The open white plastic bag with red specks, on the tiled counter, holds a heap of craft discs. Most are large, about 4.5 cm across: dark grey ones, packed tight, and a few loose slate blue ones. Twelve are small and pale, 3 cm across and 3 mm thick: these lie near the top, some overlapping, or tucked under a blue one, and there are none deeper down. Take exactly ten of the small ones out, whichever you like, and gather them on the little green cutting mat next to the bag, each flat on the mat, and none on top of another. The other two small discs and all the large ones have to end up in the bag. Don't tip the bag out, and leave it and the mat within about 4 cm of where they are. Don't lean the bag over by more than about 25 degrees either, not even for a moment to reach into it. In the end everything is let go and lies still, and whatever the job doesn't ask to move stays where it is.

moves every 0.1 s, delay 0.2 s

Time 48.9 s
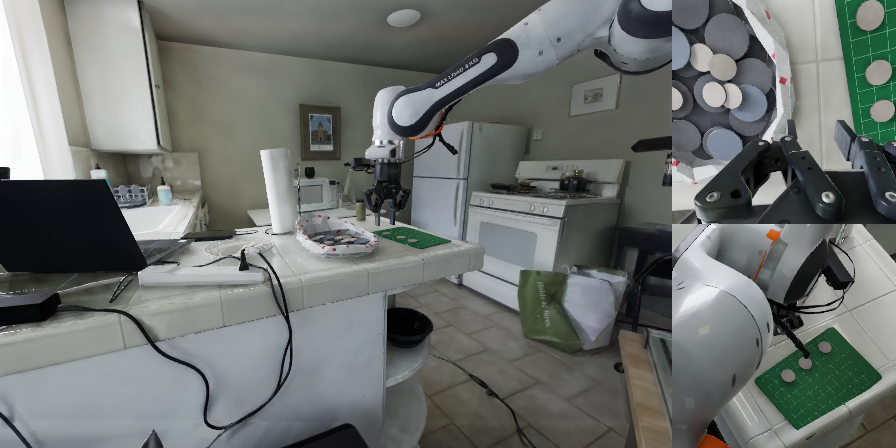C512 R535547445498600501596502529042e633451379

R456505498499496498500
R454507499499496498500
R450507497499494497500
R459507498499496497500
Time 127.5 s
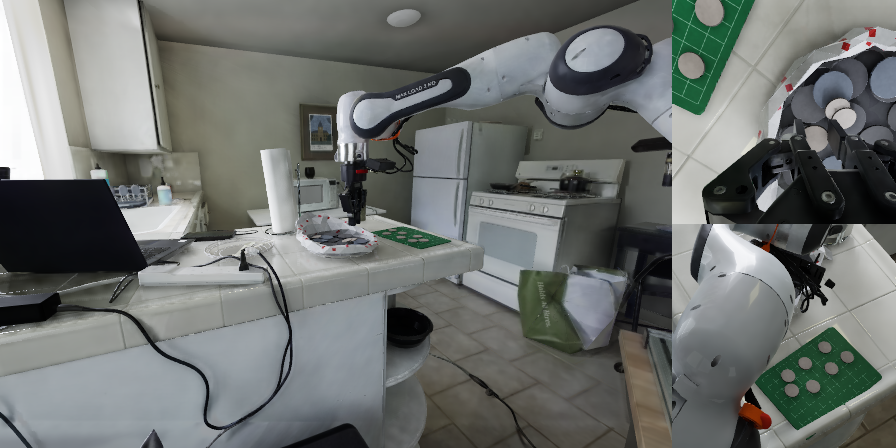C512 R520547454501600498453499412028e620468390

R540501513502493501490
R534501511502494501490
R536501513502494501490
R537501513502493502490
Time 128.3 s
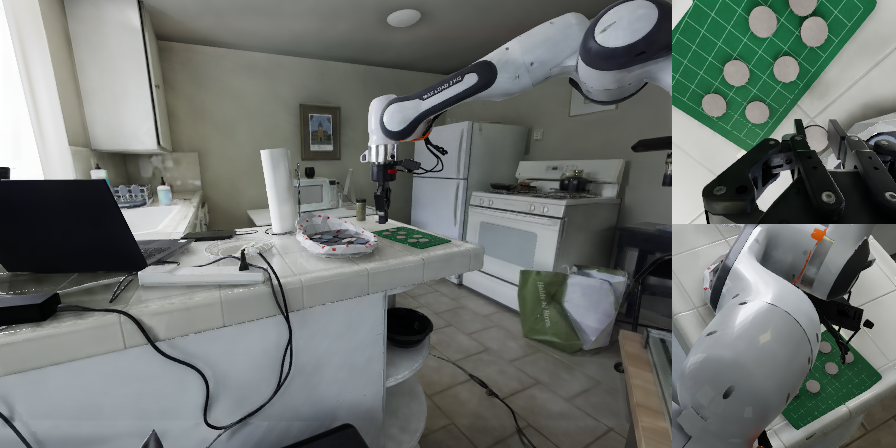C512 R542549463501600498465499406028e633458390

R539501515502492502490
R532500513502494502490
R534501514502494502490
R536502515503494502490
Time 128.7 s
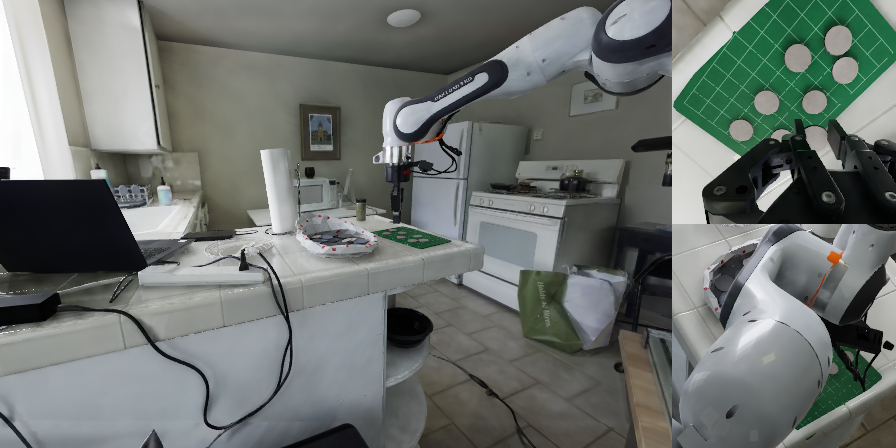C512 R553550467502600498472498404028e638455389

R537503516503493502490
R538507516503494502490
R535509515502495501490
R528510512502496501490
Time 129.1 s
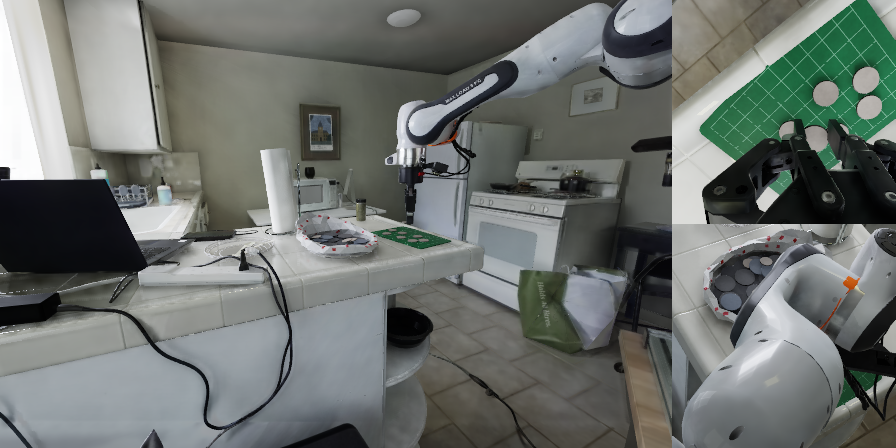C512 R566552472501600498479498402028e643453388

R519513509502497501490
R511513507503497502490
R506513505503498502490e498498496
R504510505503498501490e497498496
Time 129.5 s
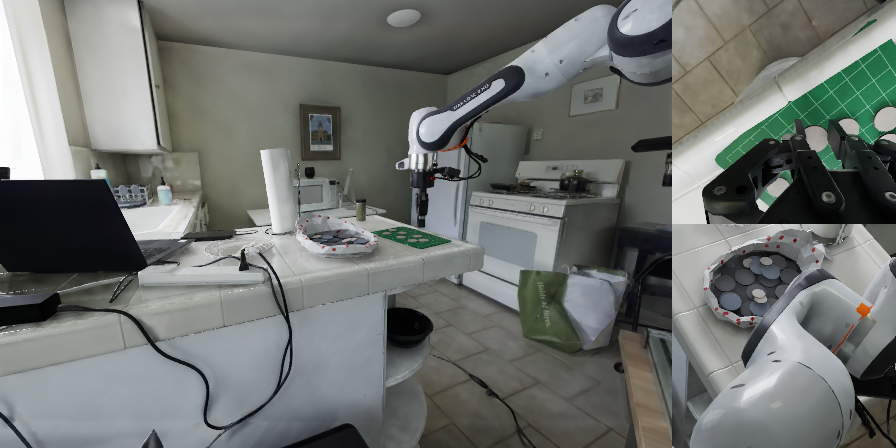C512 R572556474501600497482498402028e646453388

R503509505503499501490
R500507505503500501490
R497505505503500501490
R496504505
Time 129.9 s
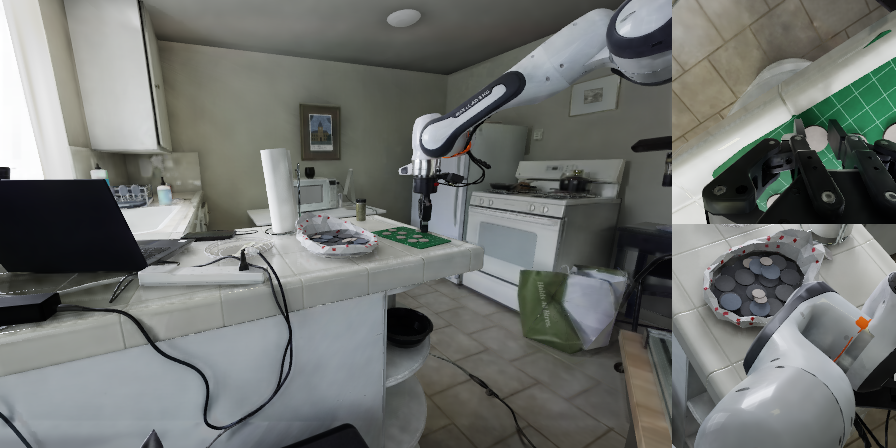C512 R574560474501600497483498401028e646453389

R496502505
R496502505503500501514
R496501506503500501513
R496499506503500501513
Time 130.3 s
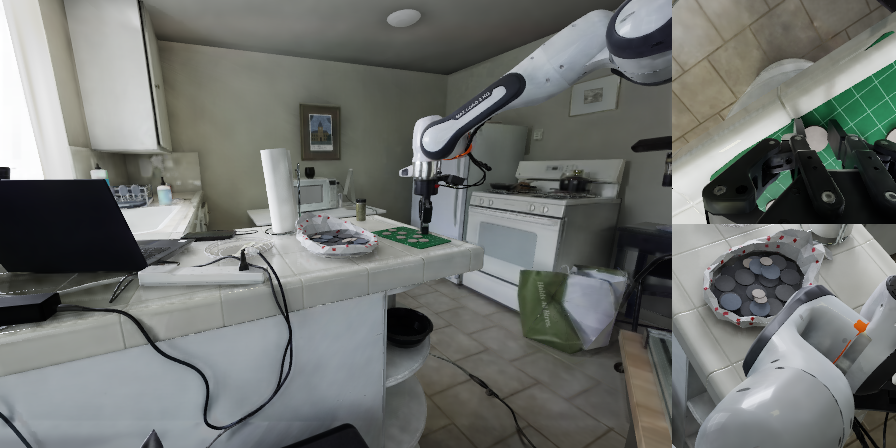C512 R574561474501600497483498401028e646453389

R496495506
R496495506
R496495506
R496495506
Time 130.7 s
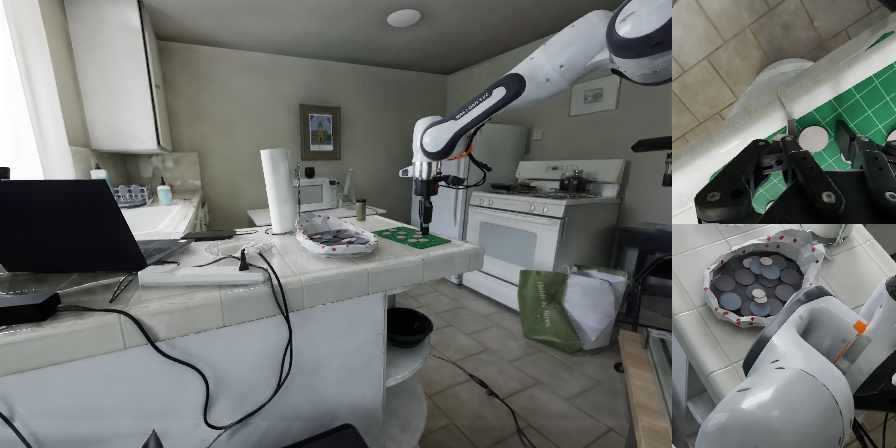C512 R574561474501600498483498401042e646453389

R496495506
R497496505
R498497503
R499499502
hold
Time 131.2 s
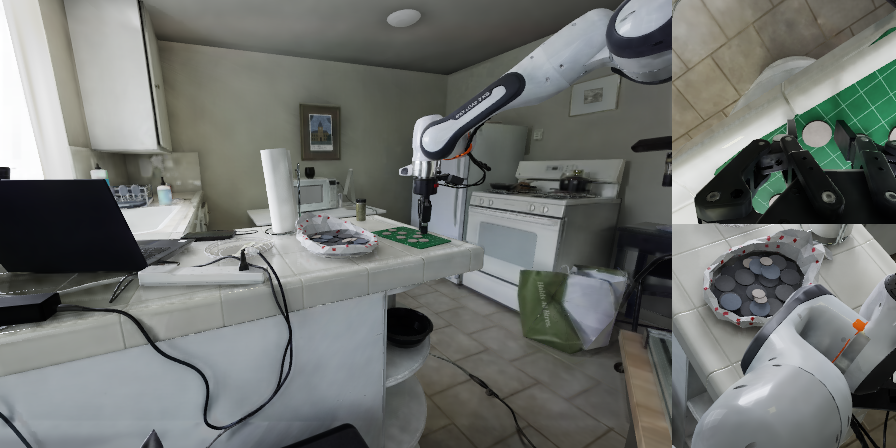C512 R573559475500600500483500401042e646452388

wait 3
R496491498
R493480497
R481475491500497500500
R471473484499495499500
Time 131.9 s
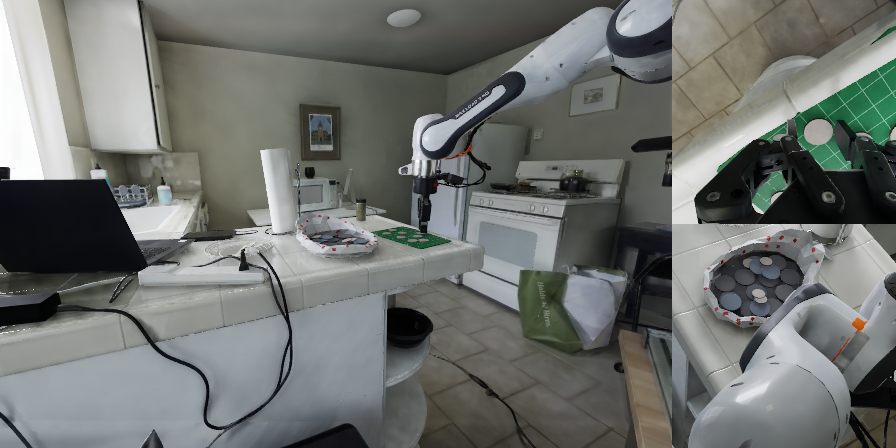C512 R573558476499600500483500401042e645452387

R466476479499495499500
R461483477498494498500
R460489477498494498500
R459492478498494498500
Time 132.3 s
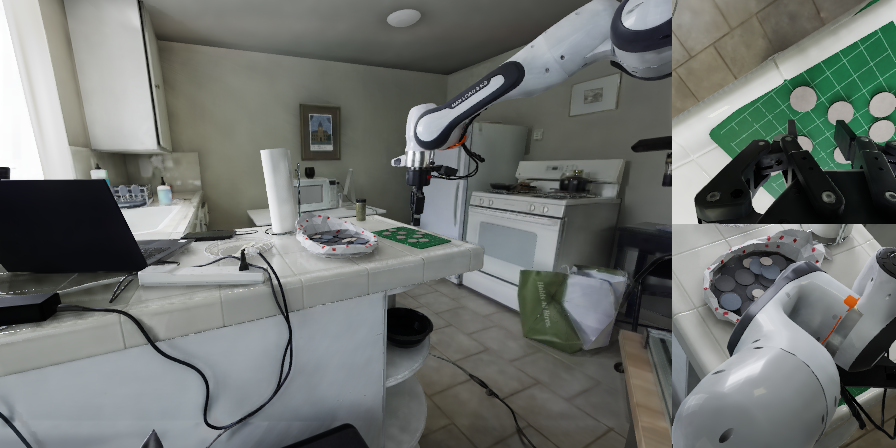C512 R563551471499600502489501401042e643451385

R458496480498494498500
R456498482499494498500
R456501484499494498500
R456502486499494498500
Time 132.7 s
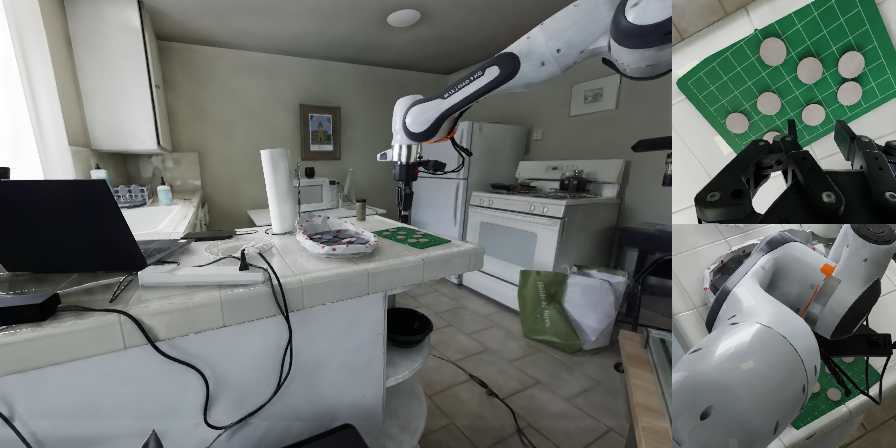C512 R551548462498600501498501400042e639452384

R456503487500494497500
R456502489501494497500
R456503489501494497500
R456503489501494497500
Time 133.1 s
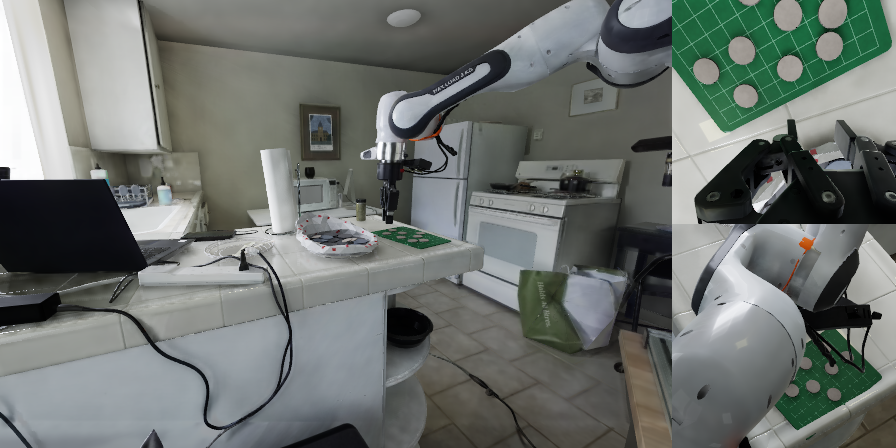C512 R538547455497600499507499400042e634454385

R456503490501494497500
R456505490501495497500
R457506491501496497500
R461508493501497497500
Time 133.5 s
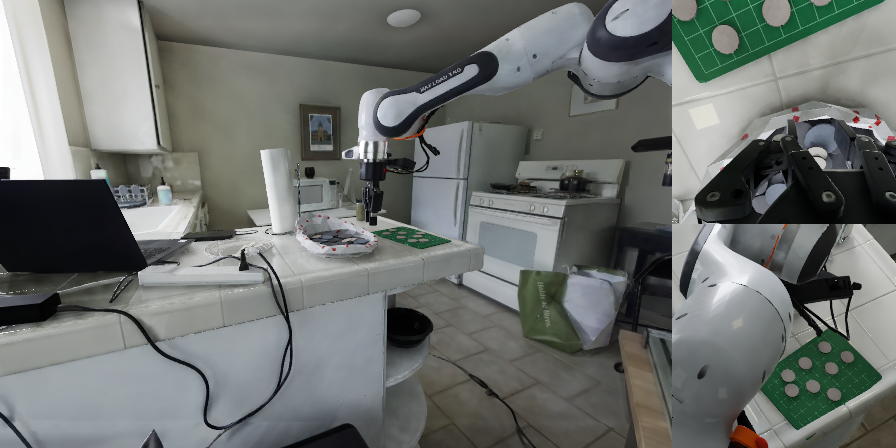C512 R525547448497600499516500401042e627459386

R471507499501498497500
R478511502501499497500
R483512505501500497500
R486513506501501497500
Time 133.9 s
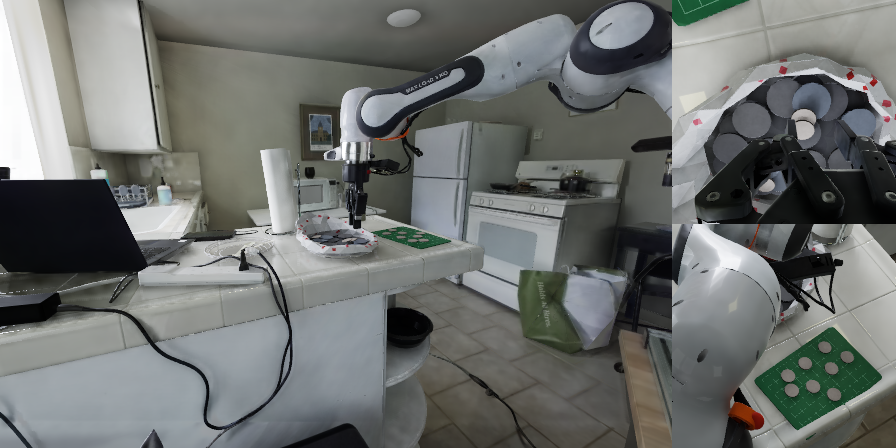C512 R514548443498600499522499402042e621464387

R487513506502501497500
R489512506502501497500
R493509507502502497500
R497509508502503497500
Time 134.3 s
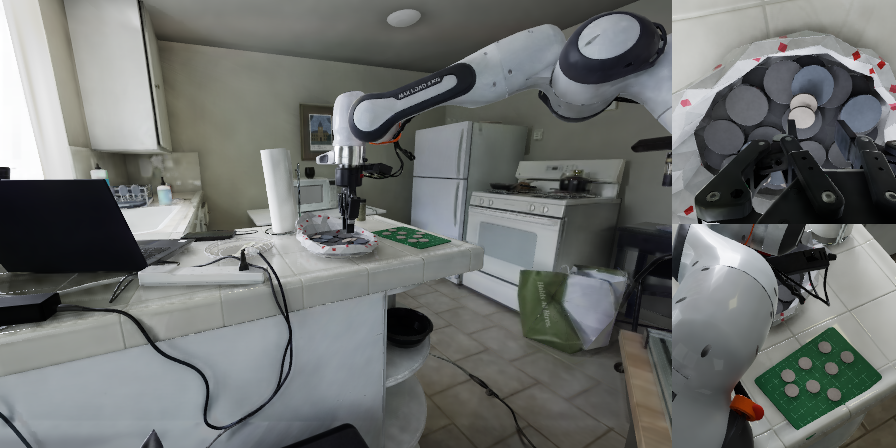C512 R510551441498600498524499403042e618467388

R499510510502503497500
R500512510502503497500
R500514510502503497500
R500512510503503498500
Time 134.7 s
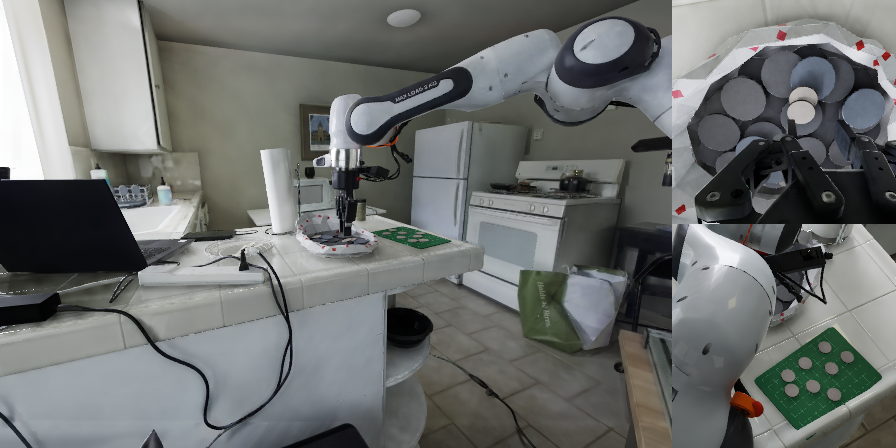C512 R509552441498600498524498403042e617468388

R499509511503503498500
R499506511503503498500
R498505511503503499500
R498505511503503499500
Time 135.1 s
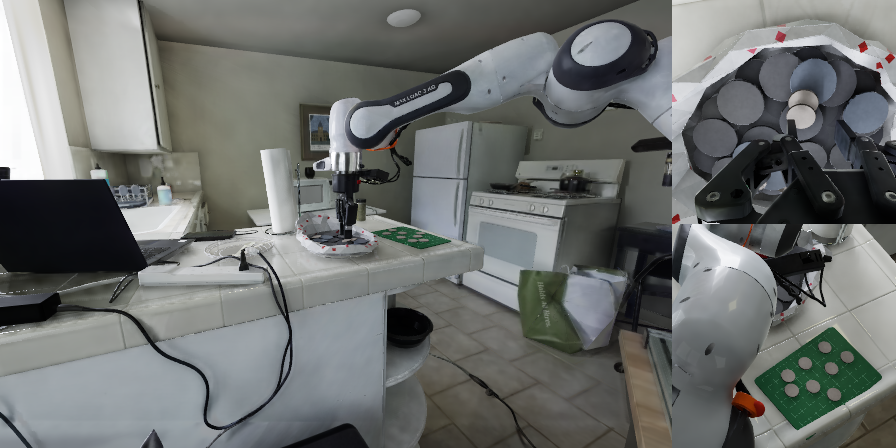C512 R509554440499600497524498403042e617469389

R498505511503503499500
R498505509502502499500
R497504506
R498502503
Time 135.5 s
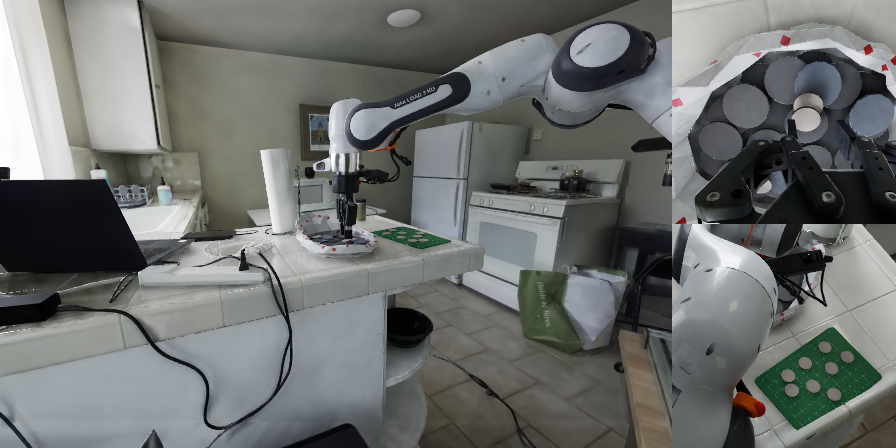C512 R509555443500600500523500403042e616470389

hold
R502498499
R504497498
R504497498
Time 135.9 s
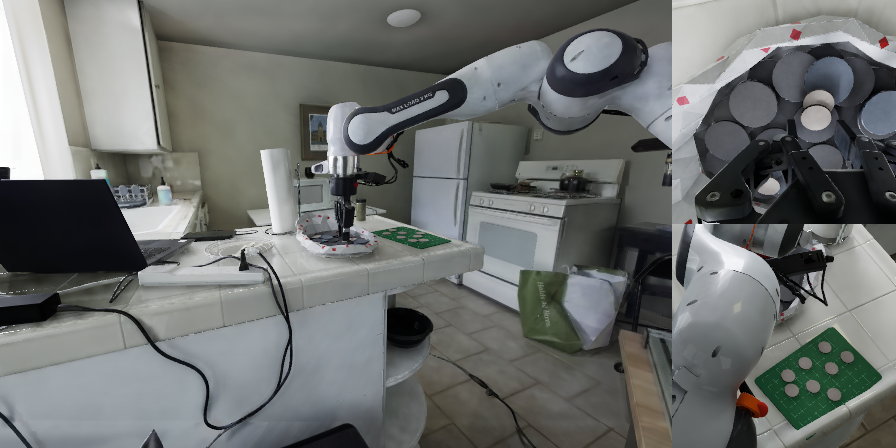C512 R508556444500600500522500402042e615472390

R504498499
R504499499
R503499500
R503499499
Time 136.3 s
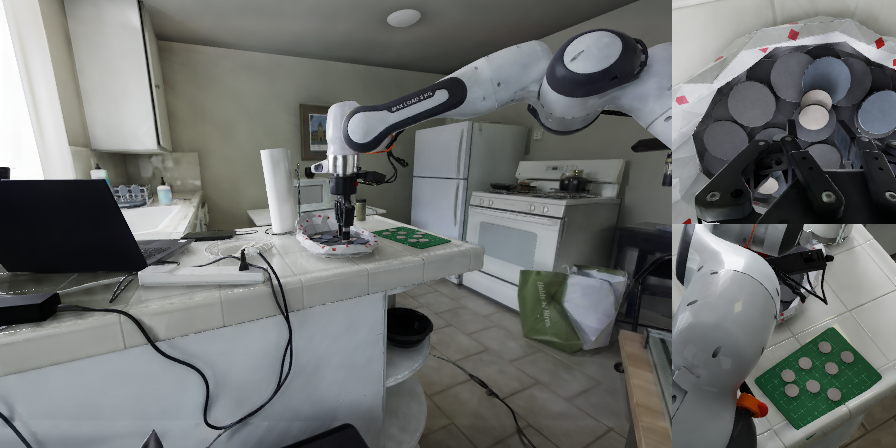C512 R508555443500600500522500402042e615472390

R502500499
R502500499
R502500499
R502500499
R502500499
R502500499
R502500499
R502499499
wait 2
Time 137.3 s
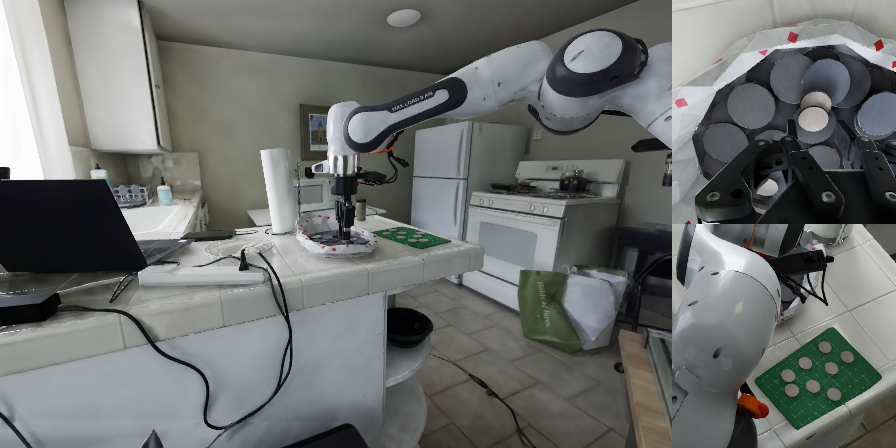C512 R509555443500600499522499402042e615472390

hold
hold
hold
hold
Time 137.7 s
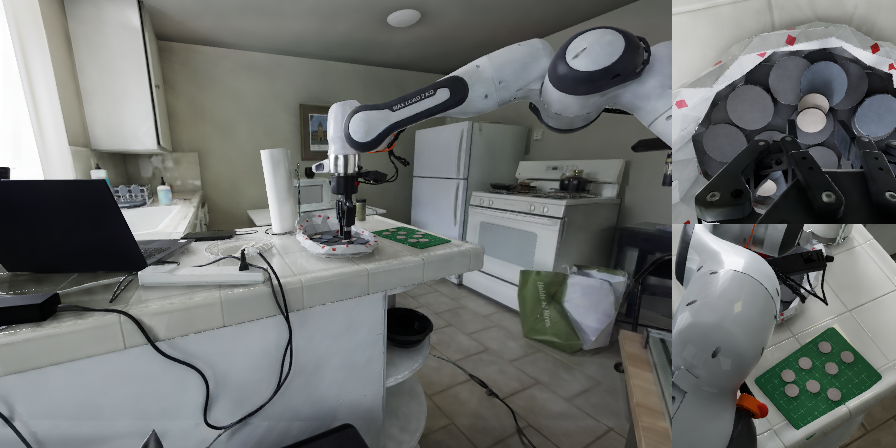C512 R509555443501600500522500402042e616471390

hold
R497508502
R495516504
R495517504
R494517504
R494514504501500501491
R494511504501501501491
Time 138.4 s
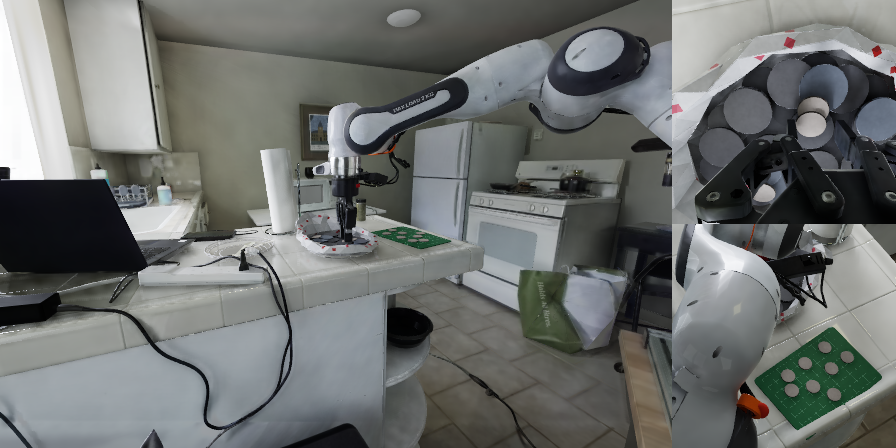C512 R510557443501600499522499403042e616471390

R494508504501501501478
R494508504500501501486
R494507504500501501487
R494507504500501501490
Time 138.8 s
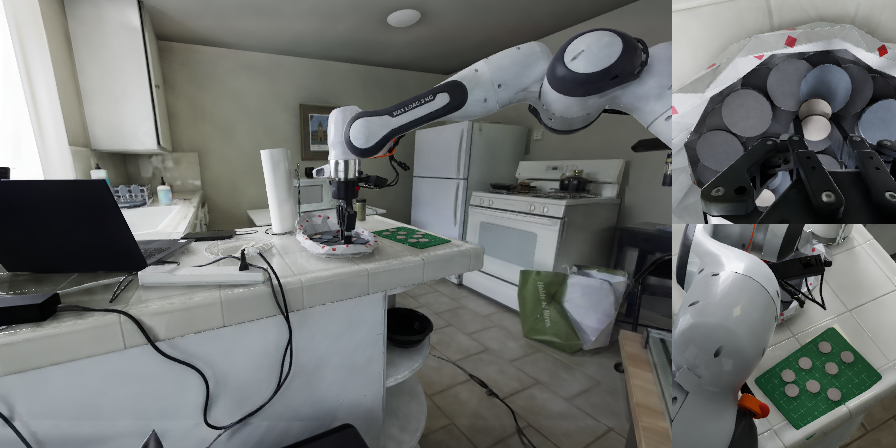C512 R509558443501600500523499403029e616472390

R496500503500501501490
R498493501500501500490
R498486501
R499479501
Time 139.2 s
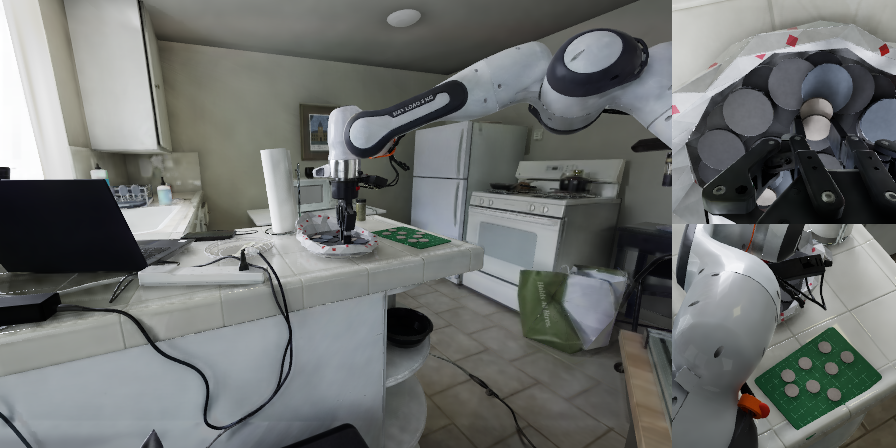C512 R509558443500600500522500403029e616471390

R499471500
R500465499
R500470496
R500478495
R499487494
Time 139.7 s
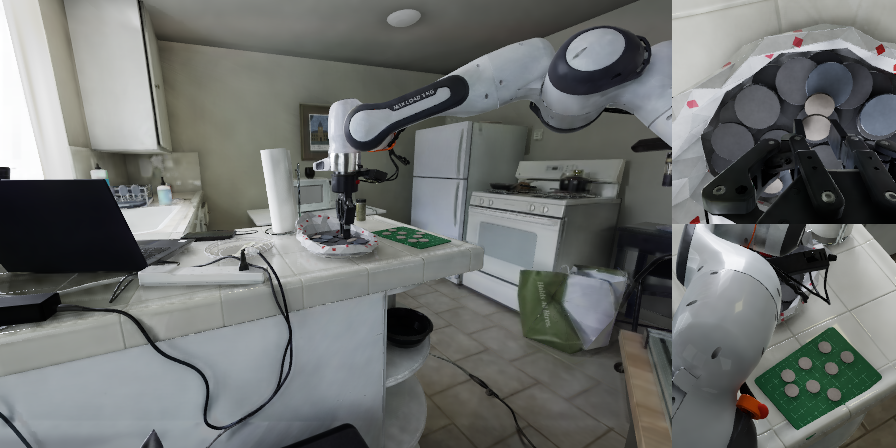C512 R509551445500600501522501402029e616471390

R499492494
R499493494
R499493494
R498493495
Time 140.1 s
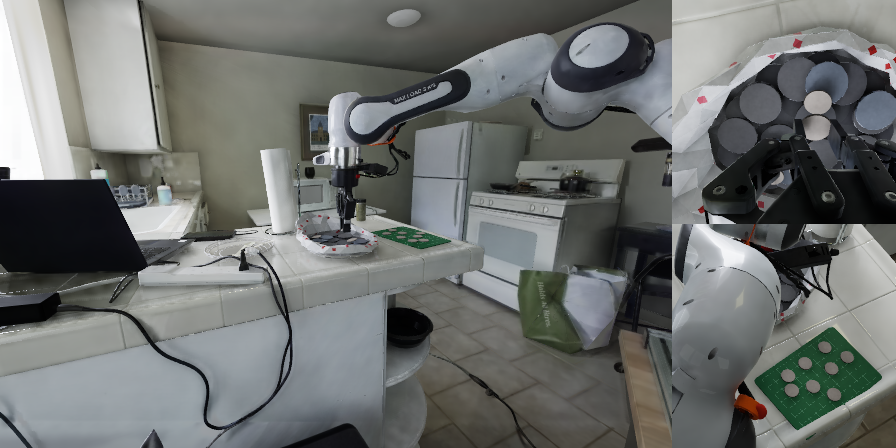C512 R509550445500600501522501402029e616470389

R498495496
R498498497
R498500498
R499502498
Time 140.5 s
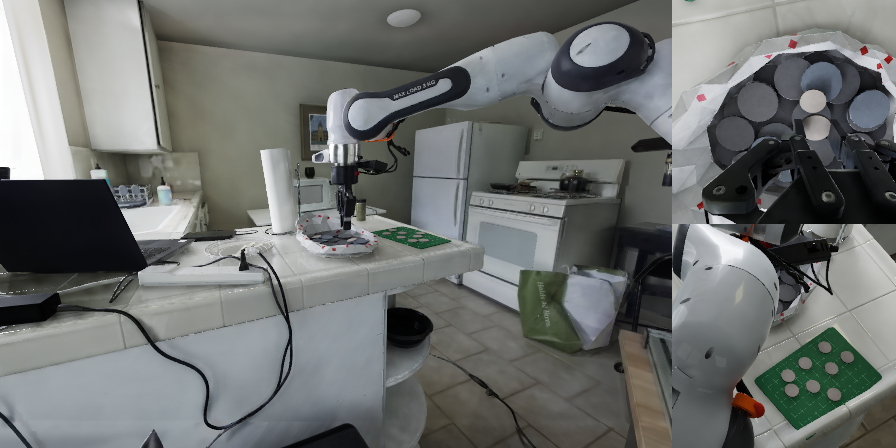C512 R509548444501600501522501402029e616470389

R499502499
R499502500
R500502501
R500502501
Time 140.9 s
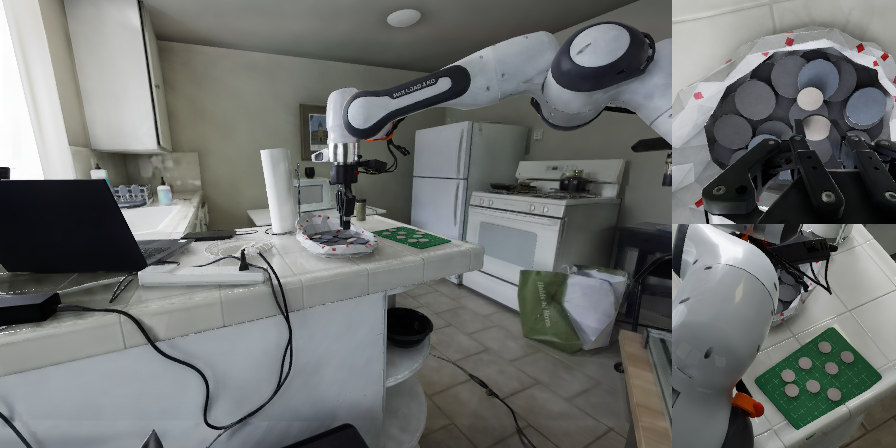C512 R509548443501600500521500402029e616470389

R500502502
R500501502
hold
hold
hold
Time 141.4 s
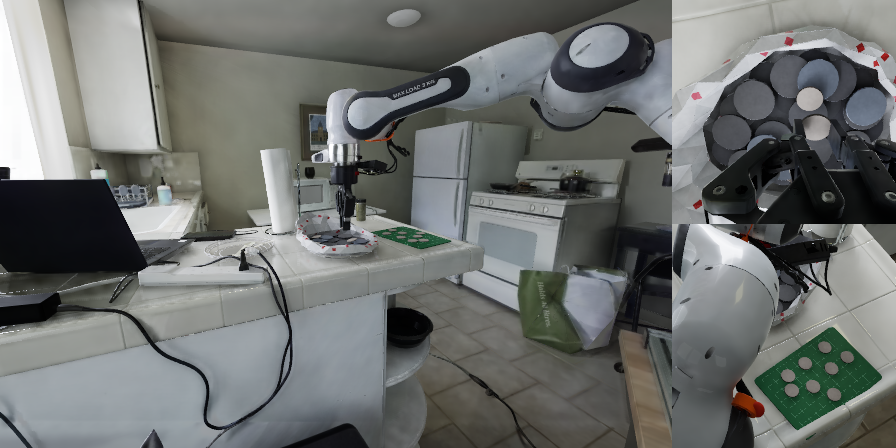C512 R509548443501600500522499402029e616470389

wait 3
R509498507
R518496514500501501490
R529496523500502501490
R538496528501503500490
R543495529501503500490
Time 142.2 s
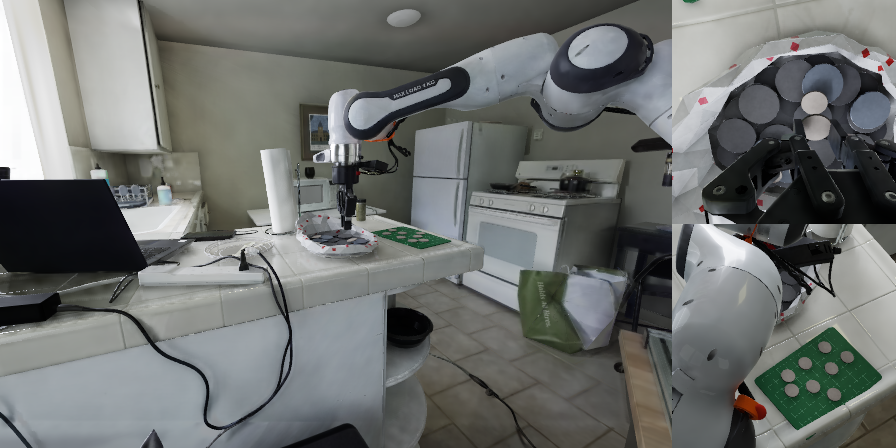C512 R511548447500600499521499402029e617470390

R534496517
R534497515502503500490
R536498515502503500490
R541499519502503500490
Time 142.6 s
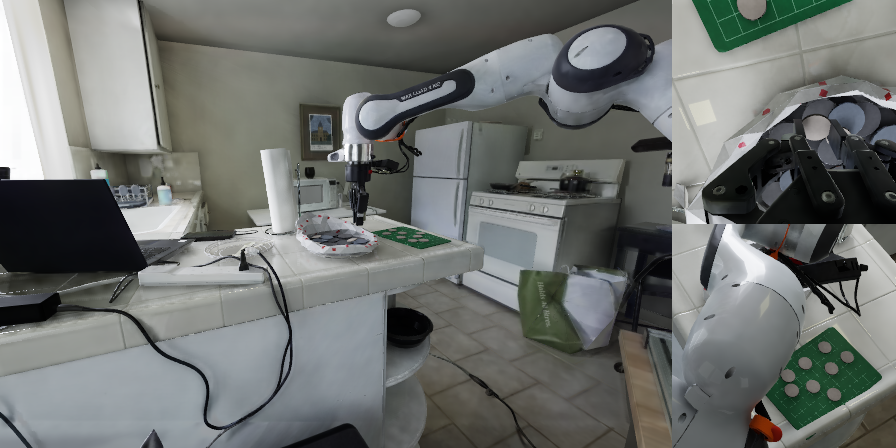C512 R521548456500600498518498402029e622468393

R536498515502503500490
R538499517502503499490
R539500518502504499490
R542500520502504499490
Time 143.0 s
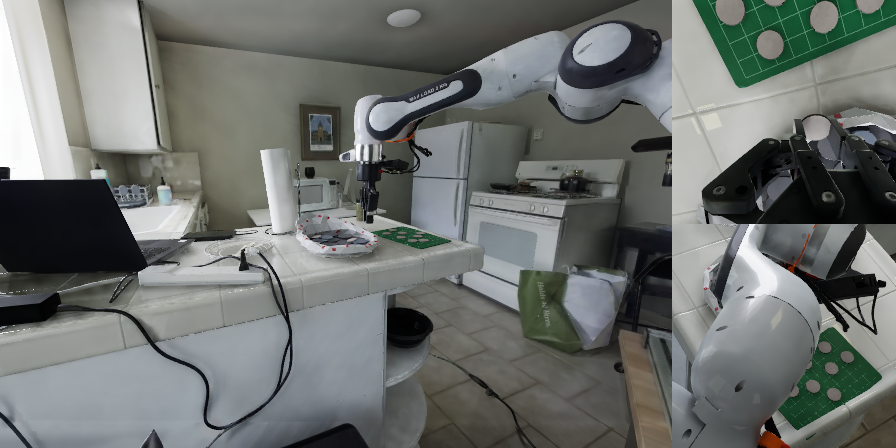C512 R529548463500600498514498401029e626466394

R535500515502503500490
R537500516502503500490
R538501517502503500490
R542502520502504500490
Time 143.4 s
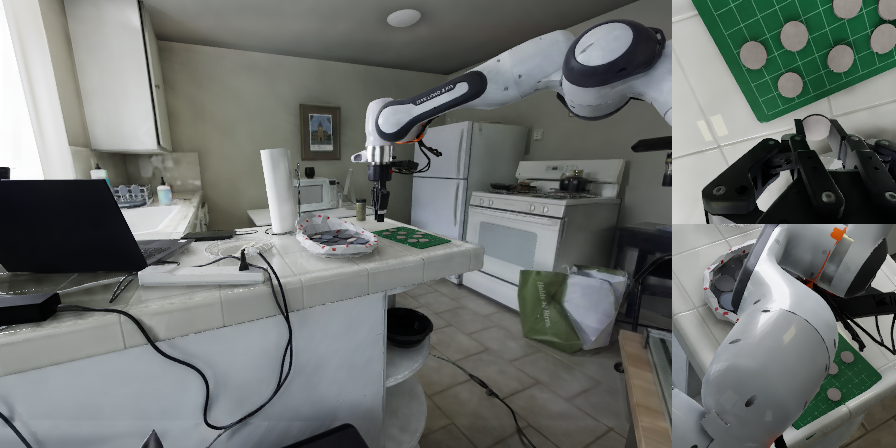C512 R538549471500600498511498401029e630465395

R535501514502503500490
R536502515502503499490
R537503516502503499490
R537503516502503499490
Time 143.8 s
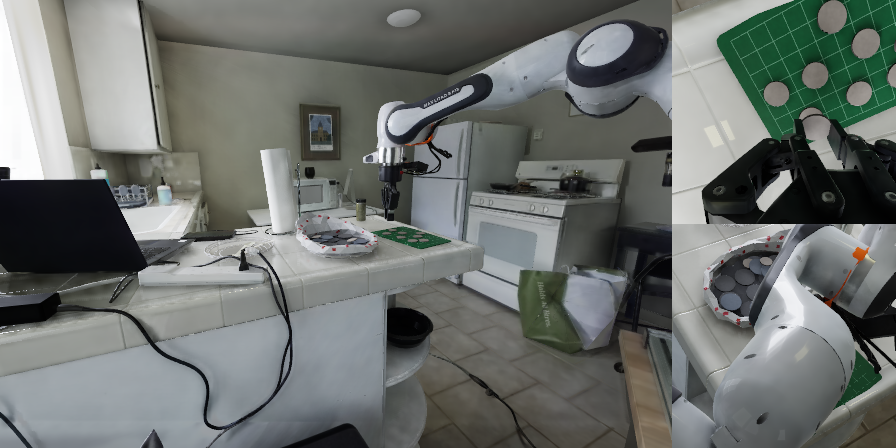C512 R548550478500600498507498400029e634464397

R537508517502503500490
R534510515
R529511511
R522514505501501500490
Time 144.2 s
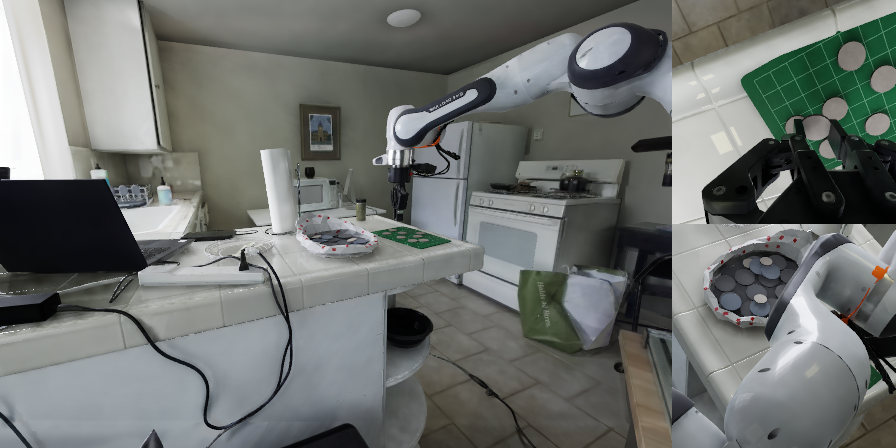C512 R557552486500600499504499400029e637464398

R515515501
R510515498
R507514498
R505513497
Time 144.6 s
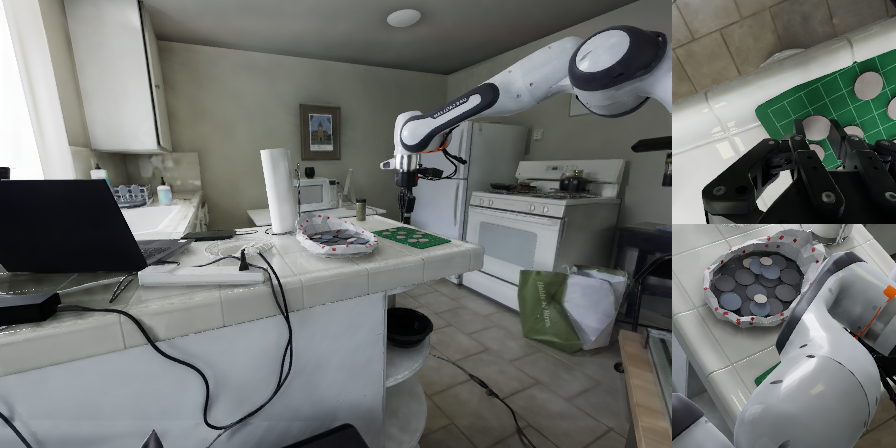C512 R562556488500600499503499400029e639465399

R504513498
R503511498
R503509498
R503507498
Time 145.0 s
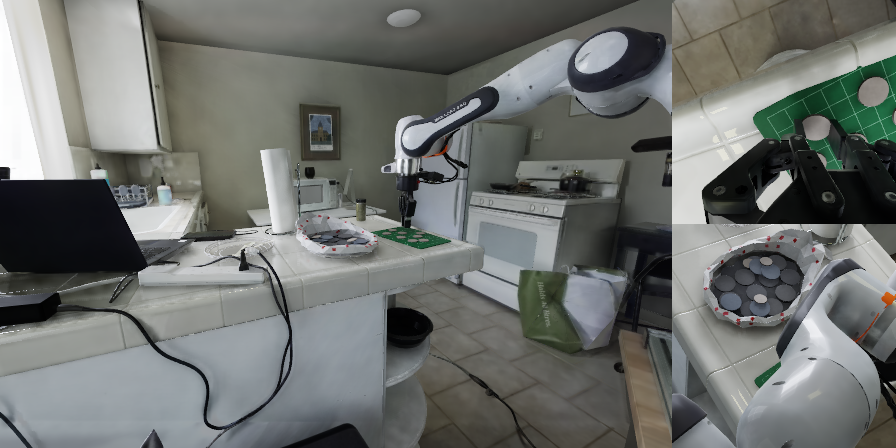C512 R563559488500600498503498400029e639465400

R504505498502501500514
R504504498502501500510
R504502498502501500510
R504499497
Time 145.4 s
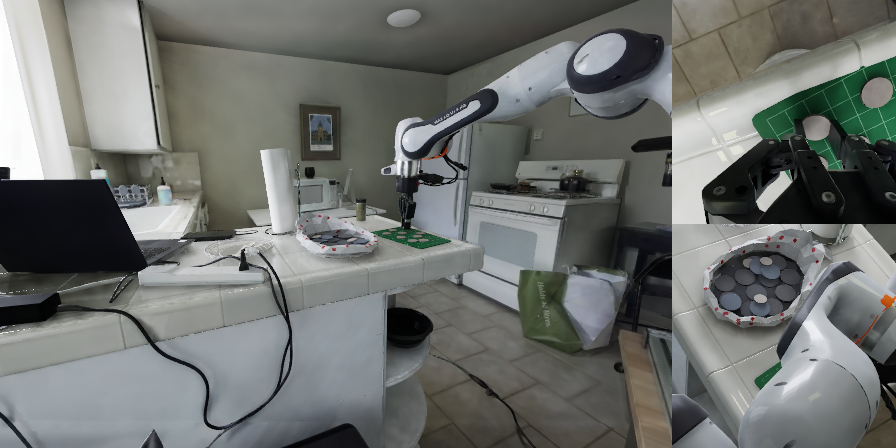C512 R562560488500600498503498400038e639465400

R504498497
R505498497
R505498497
R505498497
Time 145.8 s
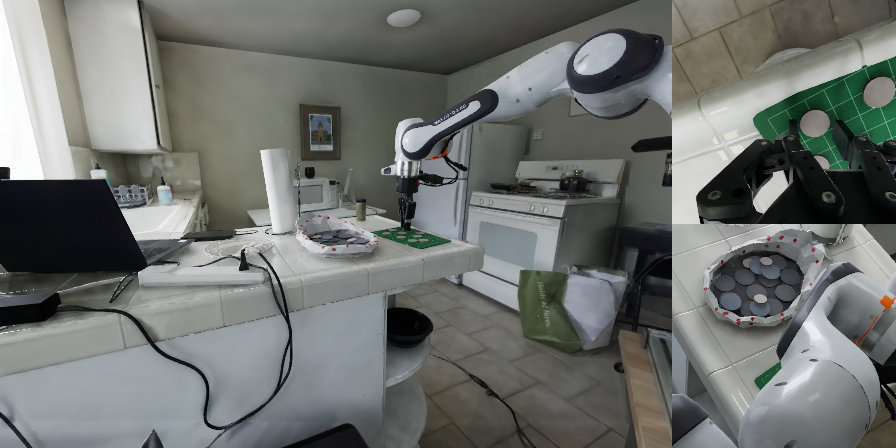C512 R562560489499600499503499400038e639465400

R505498497
R505498496
R504497496
R503497497
R501498498
hold
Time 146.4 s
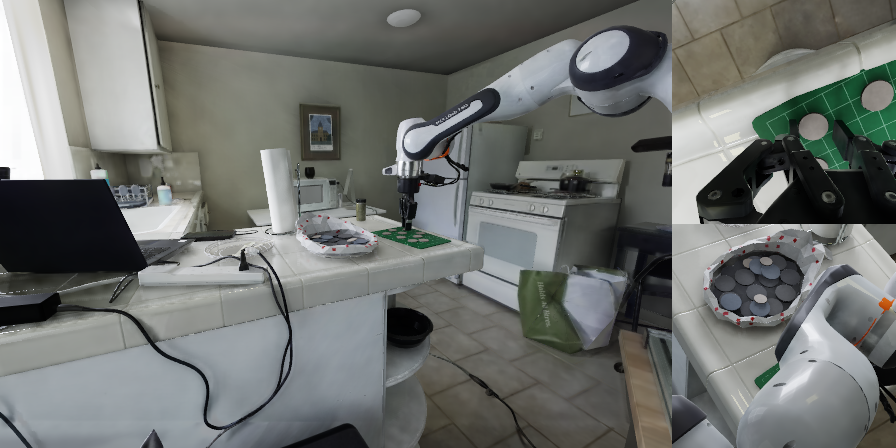C512 R563560488500600500503500400038e640464399

hold
R499501501
R499501502
R499501502
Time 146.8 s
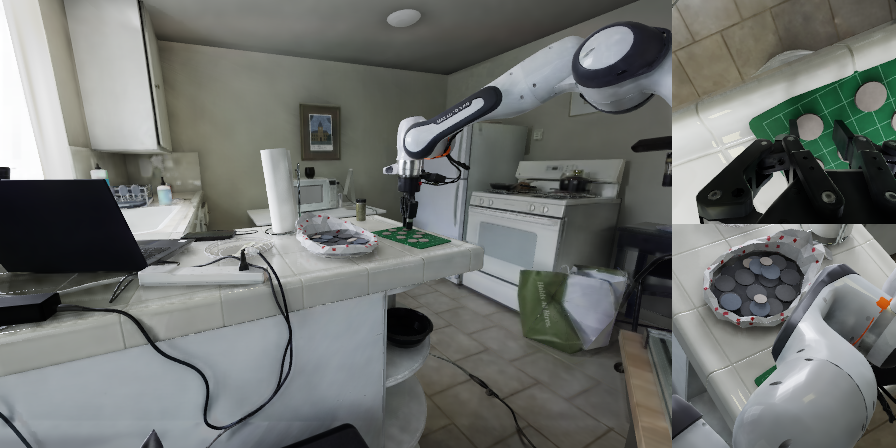C512 R564559487500600500502500400038e640463398

R499501502
R499501502
R499501502
R499501502
R499501502
R499501502
R499501502
R499501502
R499501502
R499501502
R499501502
R499501502
hold
R496489499
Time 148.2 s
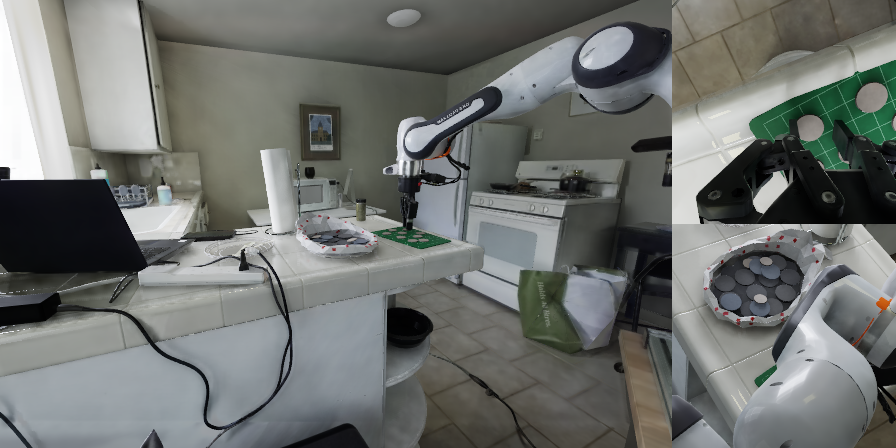C512 R564559487500600500502500400038e640463398

R493477495
R484473485500501500500
R477473475499502499500
R473475466499503498500
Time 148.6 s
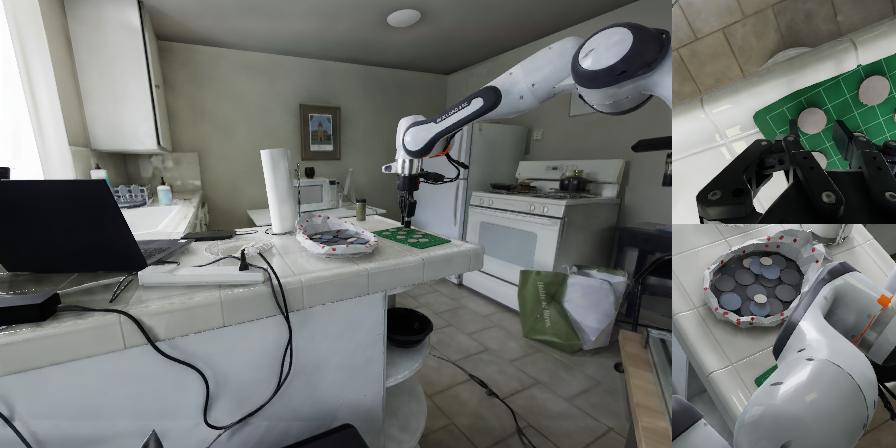C512 R561556488498600501502501400038e639463398

R471480461499504497500
R470484459499504497500
R470487459499504497500
R481490468499503497500
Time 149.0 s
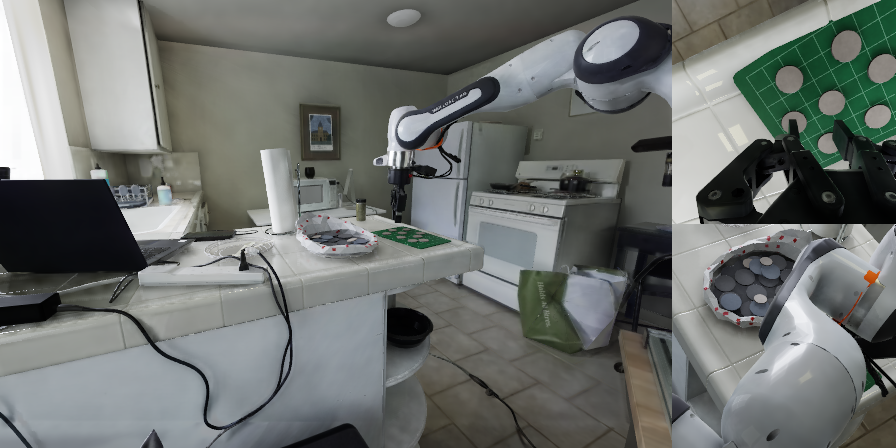C512 R550551480497600501498501400038e637462396

R481491468499503497500
R480491468499504497500
R476490464499504497500
R481490469499503497500
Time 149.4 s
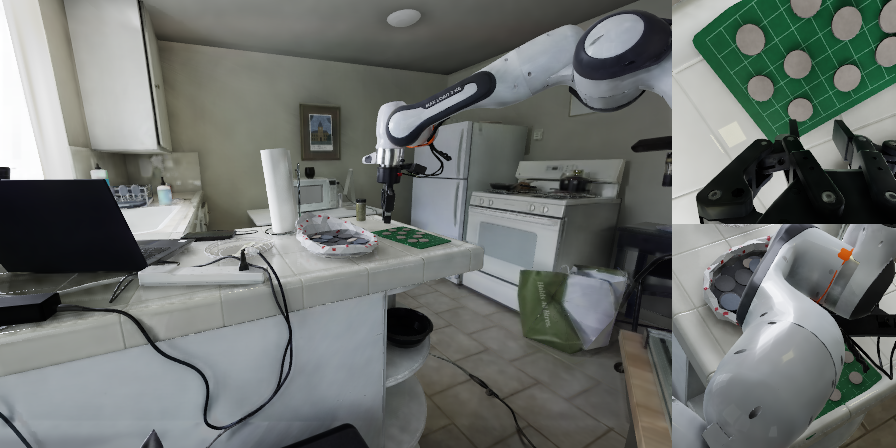C512 R541550471497600500494500400038e633462394

R479491468500503497500
R478492468500504497500
R474492466500504497500
R481493472500503496500
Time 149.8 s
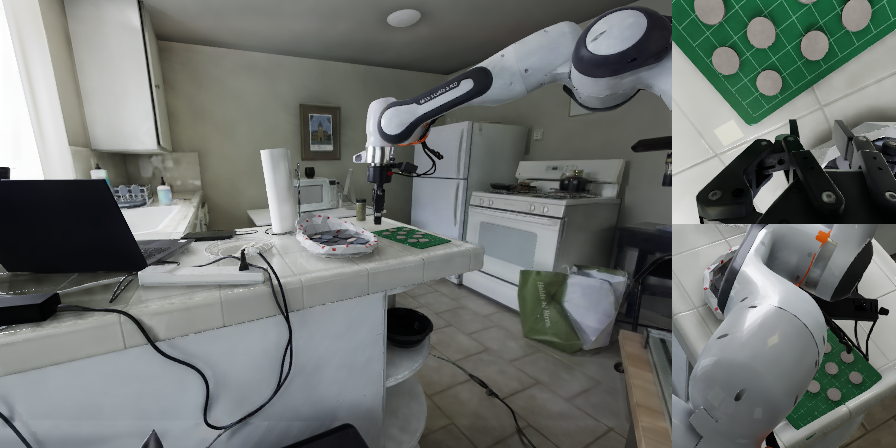C512 R531549462497600500490500401038e629462391

R478495471500503496500
R476497471500503497500
R474500471500503497500
R479501477500502497500
